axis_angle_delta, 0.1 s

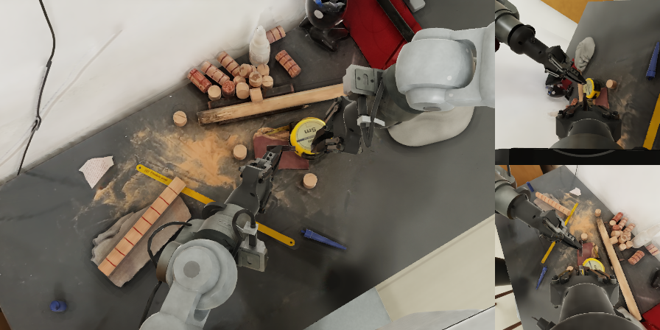R 362 -173 84, 8 40 -91, 91 -40 -10, 12. L 382 -116 79, 52 -70 -50, -52 20 -83, 10. Camera 148 42 1098, 22 -10 -97, -40 -92 0

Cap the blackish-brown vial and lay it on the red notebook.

right position: 0.4 0.3 0.3; rotation: 0.45 -0.86 0.26 0.6; gripper: 0.0
left position: 0.2 -0.2 0.6; rotation: -0.58 -0.77 -0.25 0.7; gripper: 0.0
